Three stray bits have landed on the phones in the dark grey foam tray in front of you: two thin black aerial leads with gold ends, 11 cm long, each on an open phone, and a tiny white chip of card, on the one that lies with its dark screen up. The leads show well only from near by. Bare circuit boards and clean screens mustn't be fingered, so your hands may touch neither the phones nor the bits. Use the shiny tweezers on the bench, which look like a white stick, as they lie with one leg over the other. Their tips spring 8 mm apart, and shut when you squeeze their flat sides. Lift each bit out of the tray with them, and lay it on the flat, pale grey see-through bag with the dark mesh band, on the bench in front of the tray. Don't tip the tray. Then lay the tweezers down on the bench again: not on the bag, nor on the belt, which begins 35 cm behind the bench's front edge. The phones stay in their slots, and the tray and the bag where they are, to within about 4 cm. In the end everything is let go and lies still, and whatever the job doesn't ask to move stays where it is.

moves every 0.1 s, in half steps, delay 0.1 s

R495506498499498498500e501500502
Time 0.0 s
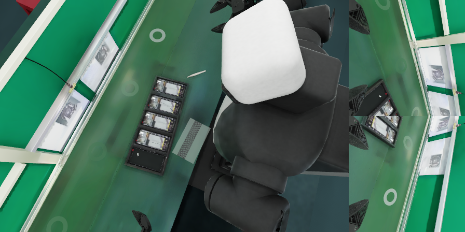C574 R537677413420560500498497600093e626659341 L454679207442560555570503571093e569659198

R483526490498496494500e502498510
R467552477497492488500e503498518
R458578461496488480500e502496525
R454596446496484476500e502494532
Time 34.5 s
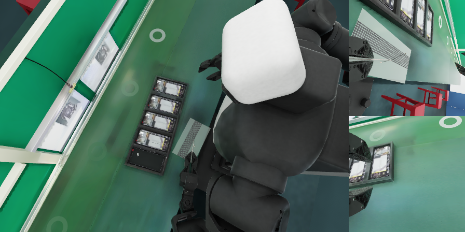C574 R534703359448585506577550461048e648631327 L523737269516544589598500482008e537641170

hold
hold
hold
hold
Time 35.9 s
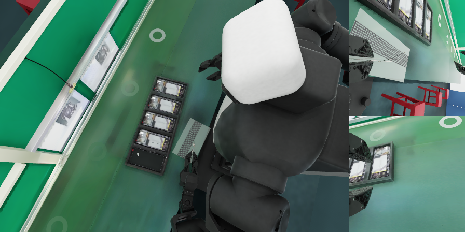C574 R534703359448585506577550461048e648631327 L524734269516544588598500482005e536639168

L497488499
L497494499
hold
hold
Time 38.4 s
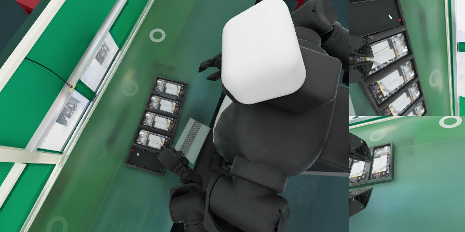C574 R534703359448585506577550461048e648631327 L491718274457575550566489574005e528631165

L549474493485500491500e491494499
L544478492488504492500e493496499
L534480494491504493500e496496500
L518488497494502496500e496498500
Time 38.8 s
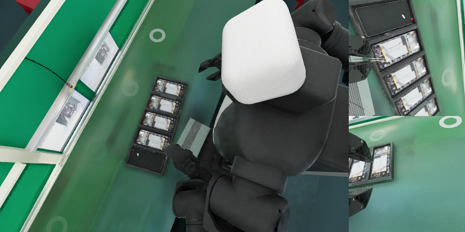C574 R534703359448585506577550461048e648631327 L500714272462582544566491574005e526630165

L505494502e498500501
hold
hold
hold
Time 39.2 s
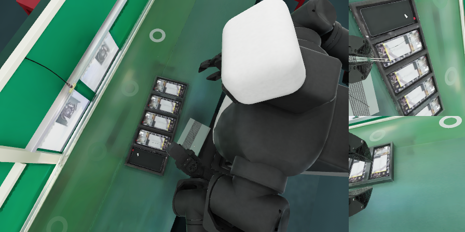C574 R534703359448585506577550461048e648631327 L500713272462582543566491574005e526632165

hold
L496502500500496500500e501506502
L484510498497486499500e499520509
L475520497494476496500e496538521
L470528501491472495500e489552531
L474530506491470493500e480558541
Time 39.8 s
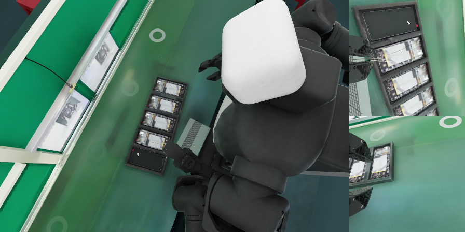C574 R534703359448585506577550461048e648631327 L495716271458585533554494584005e524637169

L482528509488474492500e472556546
L489524511488480492500e467550546
L492518512489486494500e469538541
L495512509492494497500e479524528
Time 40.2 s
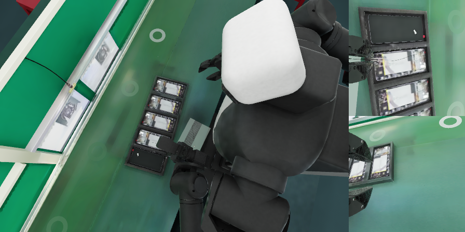C574 R534703359448585506577550461048e648631327 L493721272459589518539499592005e520646176

L499506507e490510513
hold
hold
hold
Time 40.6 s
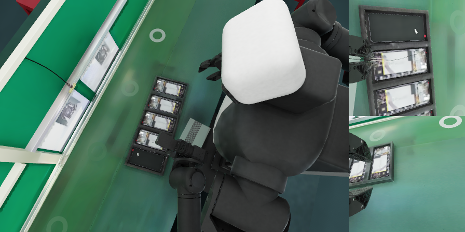C574 R534703359448585506577550461048e648631327 L493722273459590518539500592005e518648178

hold
hold
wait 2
L496502502
L493502503
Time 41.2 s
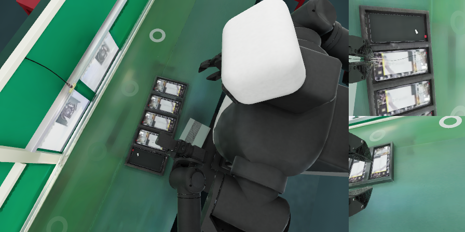C574 R534703359448585506577550461048e648631327 L492722273459590517539500592005e518648179

L492504501
L494504500
L492504501
L493504503
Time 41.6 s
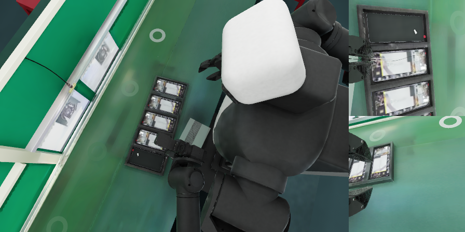C574 R534703359448585506577550461048e648631327 L491723273459590517539500592005e517649179

L493502503
L493502503500498500500
L493504503
L493504503
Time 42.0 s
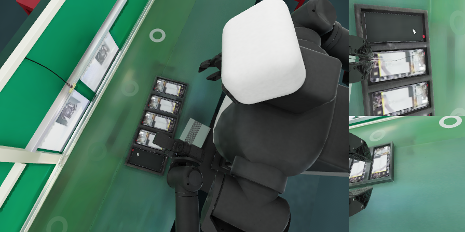C574 R534703359448585506577550461048e648631327 L490724274459590516538500592005e517649180

L492504501
L493504503
L494502502
hold
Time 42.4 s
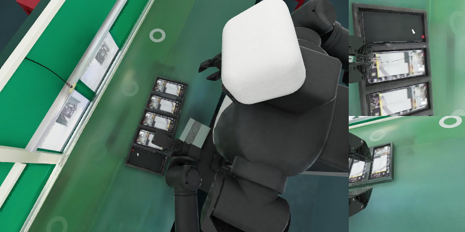C574 R534703359448585506577550461048e648631327 L489725274459590516538501593005e517650180

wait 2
L499502503
L499504503
L499506503
L500506500
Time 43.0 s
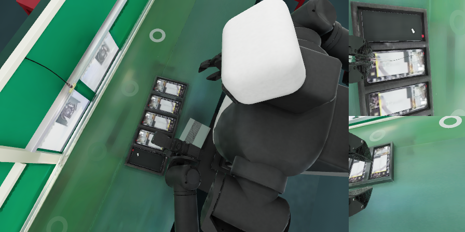C574 R534703359448585506577550461048e648631327 L488725274459590517538500593005e517650181

L500508500
L502508499
L504506498
L503504501
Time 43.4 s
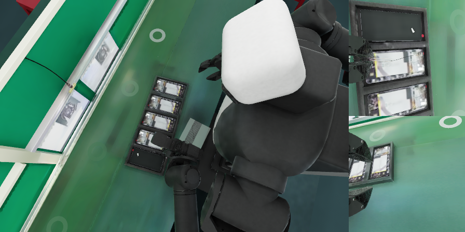C574 R534703359448585506577550461048e648631327 L488726274459590517538500593005e517650181

L504504500
L504502498
hold
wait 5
L500502500
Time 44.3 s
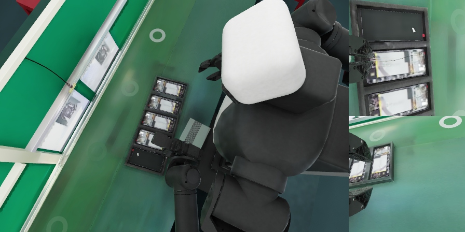C574 R534703359448585506577550461048e648631327 L488726274459590517538500592005e517650181

L500504500
L500502500500500500495
L500502500500500500495
hold
hold
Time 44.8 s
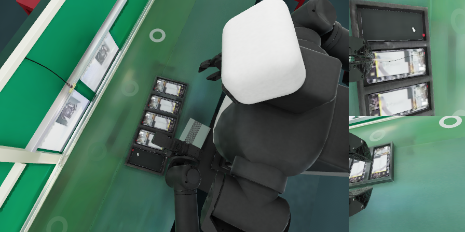C574 R534703359448585506577550461048e648631327 L489727274459590517538500592002e517650181

hold
L500490500500500500509
L500476500
L499470503
L498472510
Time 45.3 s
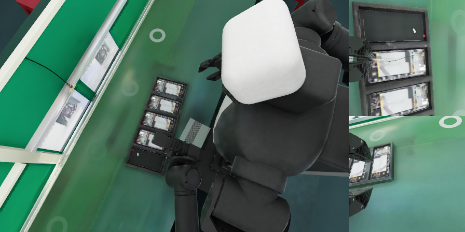C574 R534703359448585506577550461048e648631327 L489723274459590516538500593003e517650181

L499474513
L498482512
L497490508
L497496503
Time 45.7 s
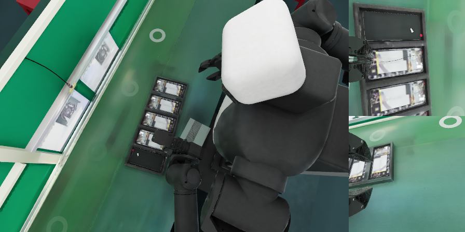C574 R534703359448585506577550461048e648631327 L489721276459590516538500592003e516650181

L497496503
L497496503
L496496502
L498496501
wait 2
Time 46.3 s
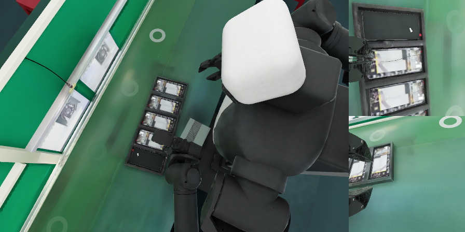C574 R534703359448585506577550461048e648631327 L489721276459590517538500592003e517650181

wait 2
L498500501e502500499
L496502502504500500500e508496494
L493504503510500502500e519492483
L488506498513500505500e529486477
